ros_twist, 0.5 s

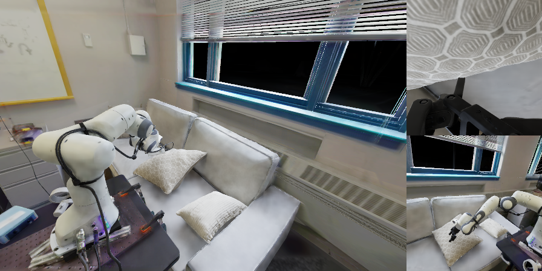R 528 589 189, 17 47 -87, -95 32 -1, 85. Camera -9 -603 998, 62 65 -44, 73 -68 4

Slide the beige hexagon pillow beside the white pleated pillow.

twist: {linear: {x: 0.000, y: 0.000, z: -0.002}, angular: {x: 0.00, y: 0.00, z: -0.01}}
gripper: {position: 0.085}
